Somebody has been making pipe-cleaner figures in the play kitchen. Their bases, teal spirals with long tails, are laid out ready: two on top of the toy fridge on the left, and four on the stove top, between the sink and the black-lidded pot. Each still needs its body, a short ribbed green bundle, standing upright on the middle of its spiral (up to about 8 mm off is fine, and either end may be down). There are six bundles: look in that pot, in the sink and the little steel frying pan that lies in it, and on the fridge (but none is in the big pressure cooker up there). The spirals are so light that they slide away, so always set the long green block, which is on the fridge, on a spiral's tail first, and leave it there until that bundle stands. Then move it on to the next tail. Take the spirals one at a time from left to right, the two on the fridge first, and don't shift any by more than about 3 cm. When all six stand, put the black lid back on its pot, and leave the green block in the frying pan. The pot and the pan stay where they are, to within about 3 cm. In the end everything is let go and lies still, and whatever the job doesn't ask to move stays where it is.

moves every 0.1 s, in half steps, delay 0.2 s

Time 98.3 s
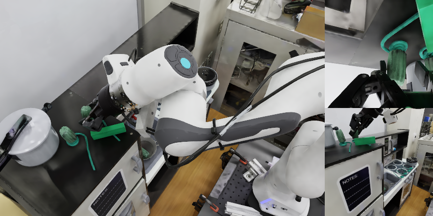C554 R447639345431571515479500402048e608592320

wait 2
R506490499
R510478497
R519456495
R527440494
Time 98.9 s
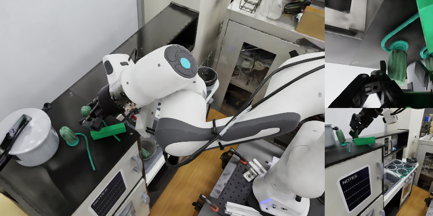C554 R447638345431571515478500402048e608592319

R546436486500488488500
R564440479499478478500
R569460471498468469500
R566476465499462467500
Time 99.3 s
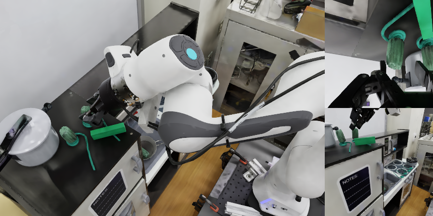C554 R451630344433573515480502402048e612592318

R556498461497458467500
R546512462496458469500
R531514470495466477500
R520516473495468479500
